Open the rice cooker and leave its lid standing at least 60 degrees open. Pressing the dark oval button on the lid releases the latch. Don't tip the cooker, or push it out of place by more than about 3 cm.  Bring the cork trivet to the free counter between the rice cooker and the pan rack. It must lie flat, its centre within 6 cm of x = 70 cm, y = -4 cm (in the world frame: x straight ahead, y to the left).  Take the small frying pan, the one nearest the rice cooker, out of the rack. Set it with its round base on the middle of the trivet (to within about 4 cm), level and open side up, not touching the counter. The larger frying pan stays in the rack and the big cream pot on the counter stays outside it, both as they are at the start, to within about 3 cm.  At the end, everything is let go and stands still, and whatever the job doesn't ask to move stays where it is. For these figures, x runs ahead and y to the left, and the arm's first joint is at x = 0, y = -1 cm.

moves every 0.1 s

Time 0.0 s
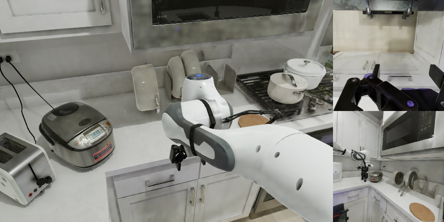C535 R522658389500600494404498471087e560578279

R494498504501499501460
R488495507503499501460
R471489518507497502460
R455482527510495504460
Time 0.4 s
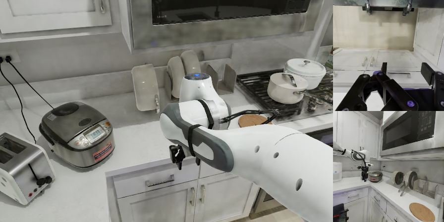C535 R518656391499600498405499469058e560578280

R438476537513493505460
R427472544514493506460
R422470548515492507460
R420470550515492507468
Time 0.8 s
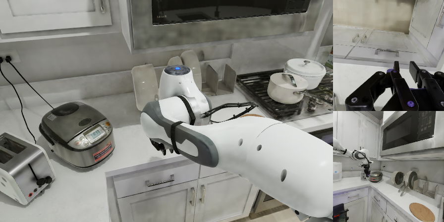C535 R498648403493599515408499460017e558576286

R420472551515492507478
R420474551514492508488
R420477552514493508500
R420480552513493507500
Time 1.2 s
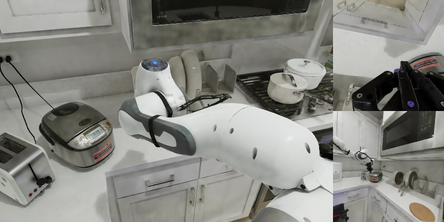C535 R475640416483594530412499452000e552573296

R420485553512493507500
R421488553512493506500
R421492554511493506500
R421494555511493506500
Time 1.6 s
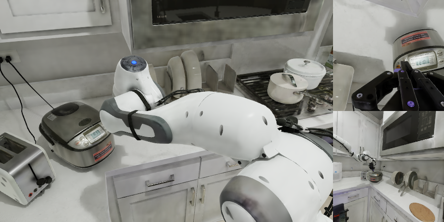C535 R455637428474589539416499446000e546573308

R420495555511493507500
R419496555511493507500
R424496552510494507500
R429497549509494506500
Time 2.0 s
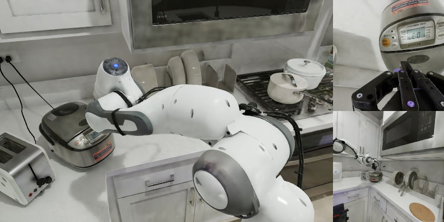C535 R431636442464581546421500439000e535576326

R445497539506496505500
R459497531505497504500
R475496521503499502500
R485496513
